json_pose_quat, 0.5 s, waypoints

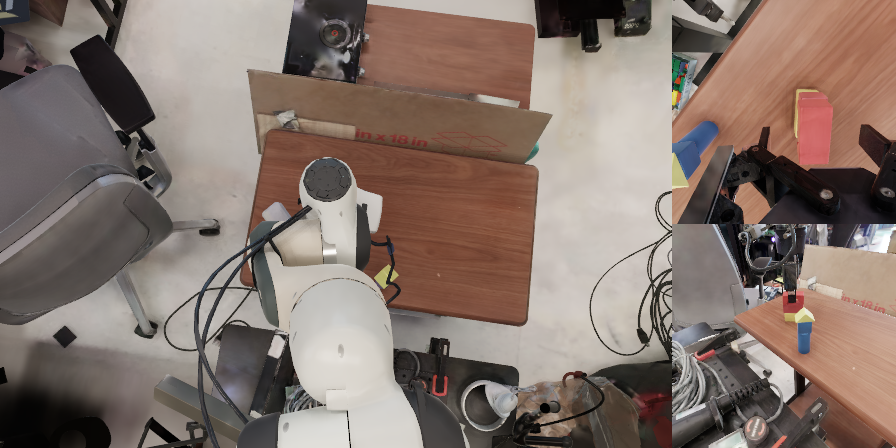R 545 146 81, 0 0 -100, 70 71 0, 88. Camera 314 94 1239, 20 4 -98, 18 -98 0
{"arm": {"position": [0.545, 0.146, 0.081], "rotation": [0.000, -0.379, -0.926, 0.000], "gripper": 0.088}}

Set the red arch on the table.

{"arm": {"position": [0.542, 0.145, 0.085], "rotation": [0.001, -0.376, -0.926, 0.000]}}
